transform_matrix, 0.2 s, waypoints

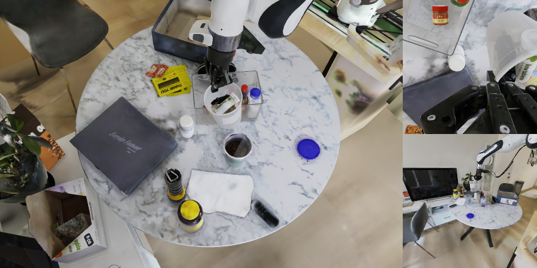R 795 -29 298, 19 6 -98, 25 96 11, 5. Camera 1200 360 1094, -30 -33 -89, -74 67 0
matrix: -0.950 0.249 0.189 0.795 0.265 0.962 0.062 -0.029 -0.166 0.109 -0.980 0.298; gripper: 0.005

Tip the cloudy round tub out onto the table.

matrix: -0.891 0.450 0.050 0.723 0.453 0.879 0.151 -0.012 0.024 0.157 -0.987 0.307; gripper: 0.000
